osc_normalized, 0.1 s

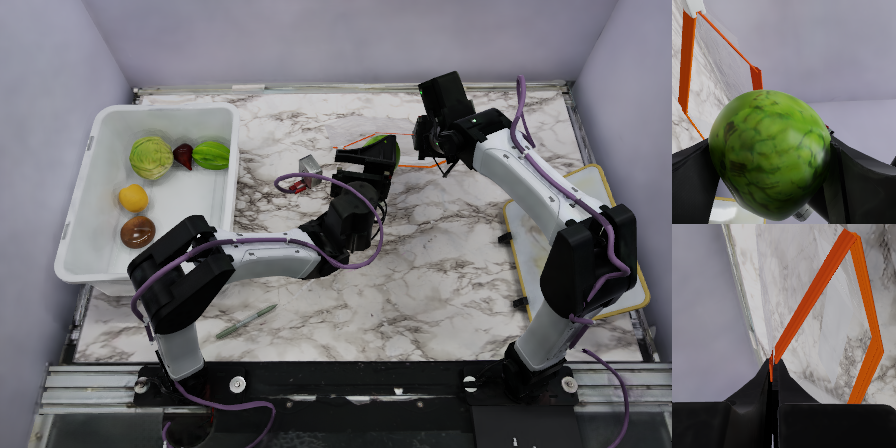R 430 -135 216, 65 -5 -76, -76 6 -65, 2. L 362 -56 248, 99 -11 -3, 2 -9 100, 68. Camera -195 16 970, 50 2 -87, 0 -100 -2

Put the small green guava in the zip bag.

[0.000, 0.000, 0.000, 0.000, 0.000, 0.000, 1.00, 0.001, -0.005, -0.004, 0.000, 0.000, 0.000, -0.15]
